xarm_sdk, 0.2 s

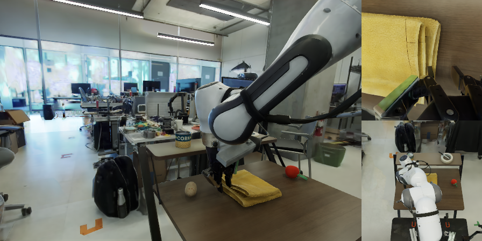R 707 150 37, 3 -27 -96, -10 96 -28, 35. Camera 265 518 357, 90 -40 -17, -41 -91 3
arm.set_servo_cartesian([707.4, 149.6, 37.3, -164.0, -0.1, -174.1])
arm.set_gripper_position(335)

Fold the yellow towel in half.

arm.set_servo_cartesian([705.7, 144.6, 58.2, -161.8, 0.0, -174.1])
arm.set_gripper_position(340)
